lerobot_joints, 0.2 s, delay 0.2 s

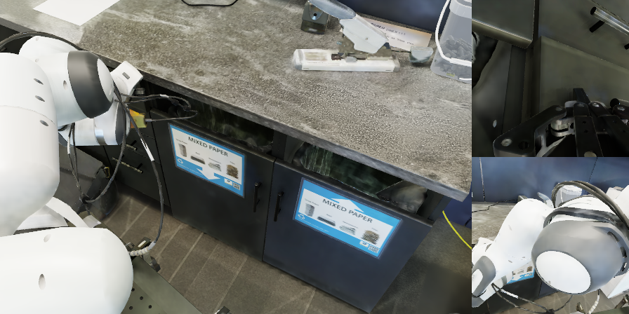R joints 56 77 -5 -78 12 203 -2, 526 631 -106, 52 52 -67, -72 70 -1, 0. Camera 50 -275 726, 47 44 -76, 68 -73 0
{"j1.pos": 56.3, "j2.pos": 76.6, "j3.pos": -5.4, "j4.pos": -78.0, "j5.pos": 11.5, "j6.pos": 202.5, "j7.pos": -1.8, "grip.pos": 0}

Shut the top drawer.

{"j1.pos": 54.4, "j2.pos": 78.4, "j3.pos": -4.9, "j4.pos": -73.7, "j5.pos": 10.8, "j6.pos": 200.5, "j7.pos": -1.7, "grip.pos": 0}
